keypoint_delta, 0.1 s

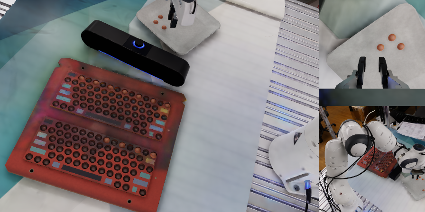R 159 674 667, 2 100 -2, -20 2 98, 24. Camera 733, 15 87 48, 98 -18 0

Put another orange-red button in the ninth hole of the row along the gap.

R492522510492501507494499498
